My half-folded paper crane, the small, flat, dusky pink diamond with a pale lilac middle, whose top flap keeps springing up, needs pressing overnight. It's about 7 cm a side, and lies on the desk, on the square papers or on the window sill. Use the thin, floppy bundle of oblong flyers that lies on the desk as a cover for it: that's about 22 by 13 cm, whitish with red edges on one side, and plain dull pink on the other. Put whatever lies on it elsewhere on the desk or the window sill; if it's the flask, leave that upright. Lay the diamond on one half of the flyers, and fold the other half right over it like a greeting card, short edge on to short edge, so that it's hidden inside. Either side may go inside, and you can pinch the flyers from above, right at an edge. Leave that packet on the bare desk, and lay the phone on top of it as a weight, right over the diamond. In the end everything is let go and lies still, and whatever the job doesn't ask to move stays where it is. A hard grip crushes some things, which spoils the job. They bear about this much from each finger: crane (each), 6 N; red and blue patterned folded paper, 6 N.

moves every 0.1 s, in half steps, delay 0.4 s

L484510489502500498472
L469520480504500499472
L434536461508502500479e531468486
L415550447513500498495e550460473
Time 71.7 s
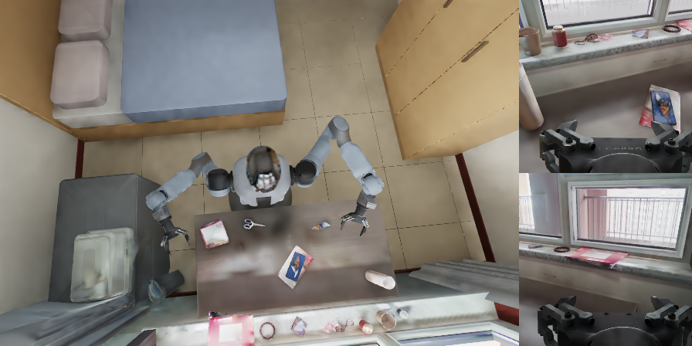C576 R397844224544528415411498454103e415862352 L621846250478558421404499527104e601816391

L393564443517502495500
L389562440519502496500
L388558438519504496500e613422391
L393568445523504494500
L394570447528502493500
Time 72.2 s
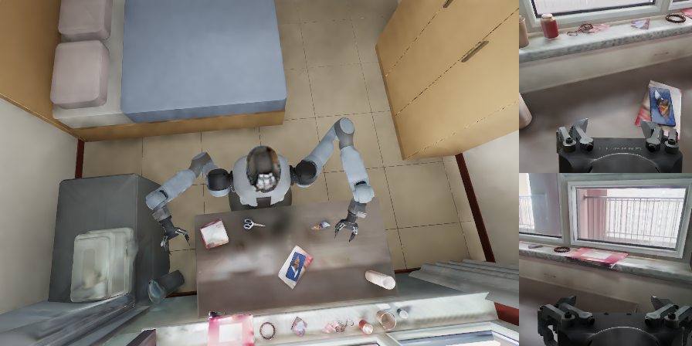C576 R397844224544528415411498454103e415862352 L609855241481564425403500524076e609811385

L397564443530500494500e591456279
L397564441534500490500
L405566441539500489500
L410562438539500489500
L419562433537498489500
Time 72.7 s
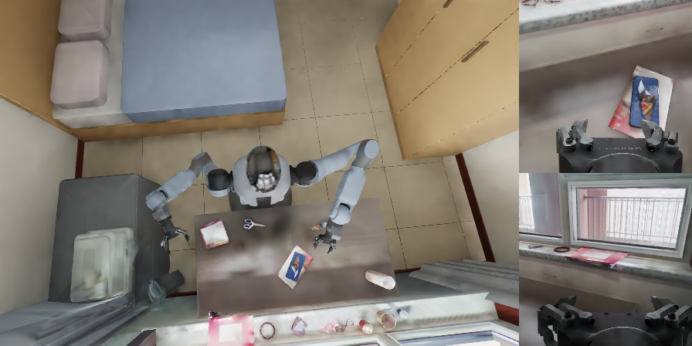C576 R397844224544528415411498454103e415862352 L583870225485578439403499523076e633799351

L440562442527498489500
L461564450518496491500e434472367
L485554473511496496500e456472424
L502534480
L508516489
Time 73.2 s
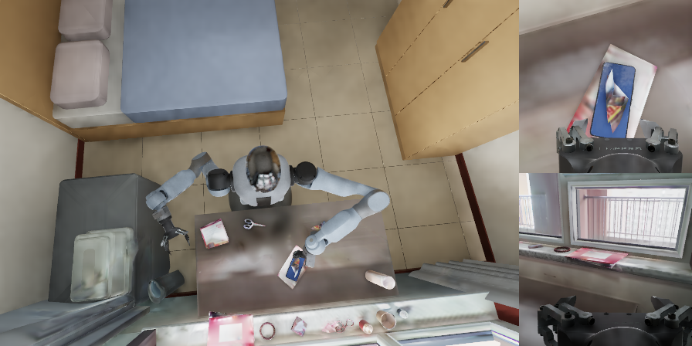C576 R397844224544528415411498454103e415862352 L558886211492595468403499523076e634790290

L500506498
hold
hold
hold
L498520491500496500484
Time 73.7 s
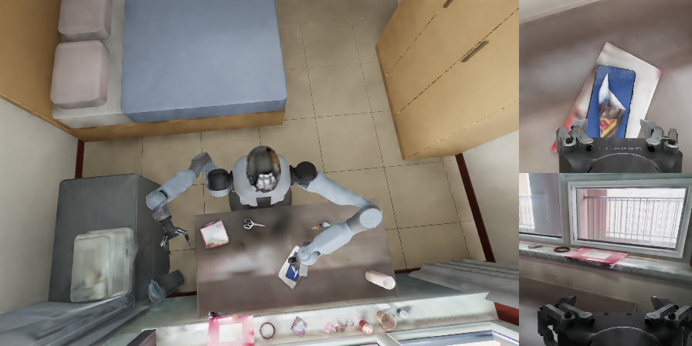C576 R397844224544528415411498454103e415862352 L555896206495597474402500521076e626787274

L495538483500494500484
L497546485502494500488
L501542486500494500500e479498472
L502534490e482490476
L503522494
L503510496
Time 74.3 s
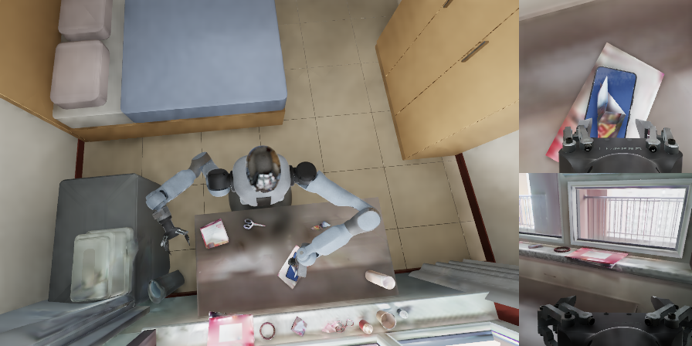C576 R397844224544528415411498454103e415862352 L554900204495597474402500519062e624788271

L502504500
hold
hold
hold
L502498500
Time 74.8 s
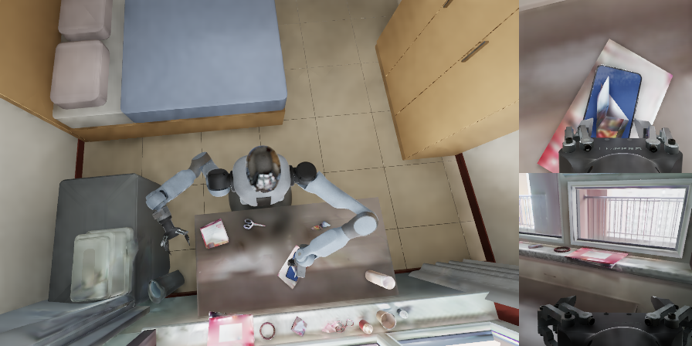C576 R397844224544528415411498454103e415862352 L554906202496596474401500516061e621788267

L502494500
L502494500500500500495
L500496500500500500495e496490497
L500498500500500500495e496490497
L498498500500500500495
L498498500500500500495
L498498500500500500495
L500500500500500500495
L500500500500500500495
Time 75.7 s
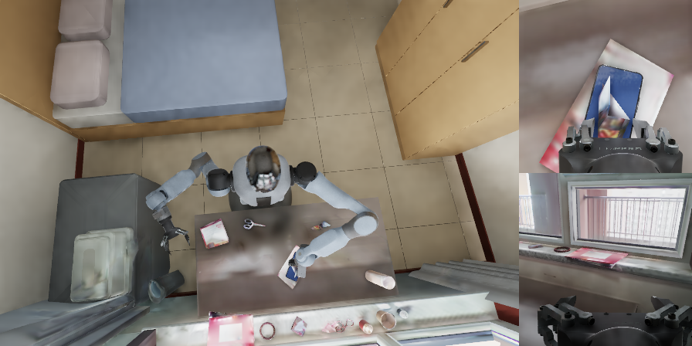C576 R397844224544528415411498454103e415862352 L555906202496596474401500516055e621787267

L500500500500500500495
L500500500500500500495
hold
hold
hold
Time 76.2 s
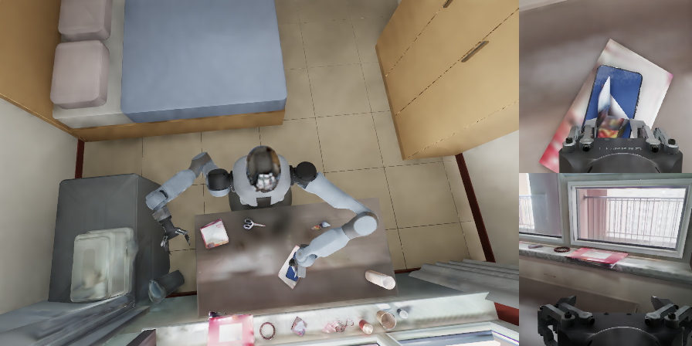C576 R397844224544528415411498454103e415862352 L554906202496597474401500516047e621787267

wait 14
L500480500
L500458500
L501452496
L501458496e499464506
L502476498e496472501
L501490496
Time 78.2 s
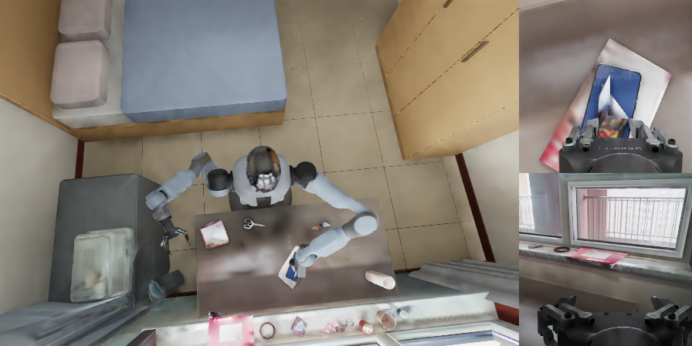C576 R397844224544528415411498454103e415862352 L554904203496597475401500516045e621786267

hold
hold
hold
L481502513
L465502524
